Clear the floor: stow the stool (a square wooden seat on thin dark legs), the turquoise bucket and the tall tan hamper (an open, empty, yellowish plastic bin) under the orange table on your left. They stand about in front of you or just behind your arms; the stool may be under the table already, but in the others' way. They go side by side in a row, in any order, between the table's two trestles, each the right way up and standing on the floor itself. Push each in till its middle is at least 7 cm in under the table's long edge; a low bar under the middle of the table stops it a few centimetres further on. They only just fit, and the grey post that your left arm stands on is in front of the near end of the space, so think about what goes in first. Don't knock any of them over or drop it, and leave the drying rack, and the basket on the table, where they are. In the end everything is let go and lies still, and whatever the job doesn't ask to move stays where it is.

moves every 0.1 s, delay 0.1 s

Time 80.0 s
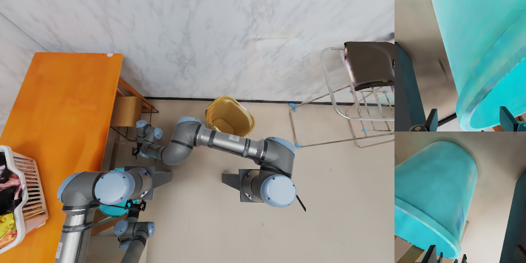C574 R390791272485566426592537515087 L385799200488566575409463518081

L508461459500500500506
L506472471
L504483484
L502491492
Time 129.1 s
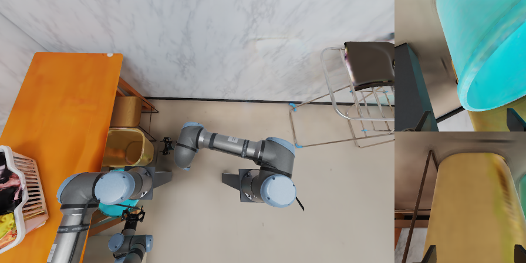C574 R419803301417556501499500400087 L387789190488566575409463518087

hold
hold
hold
hold
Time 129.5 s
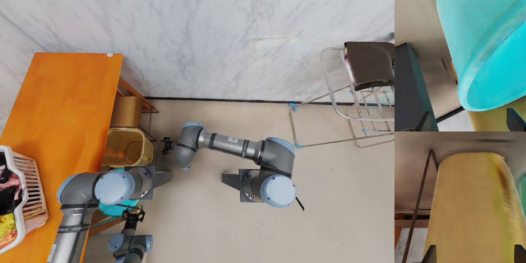C574 R419803301417556501499500400087 L387789190488566575409463518087

hold
hold
hold
hold
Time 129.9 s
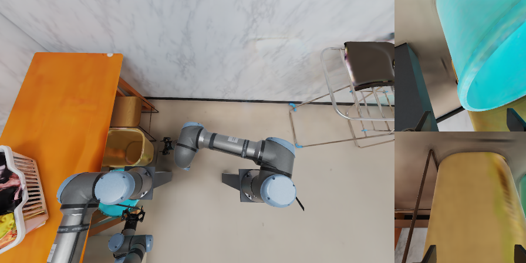C574 R419803301417556501499500400087 L387789190488566575409463518087

hold
hold
hold
hold
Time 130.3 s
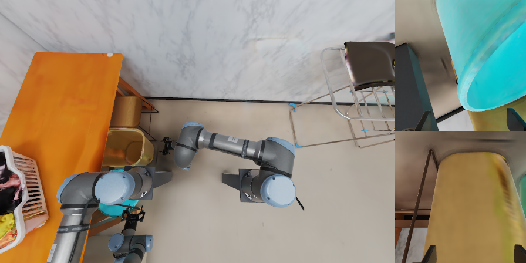C574 R419803301417556501499500400087 L387789190488566575409463518087

done
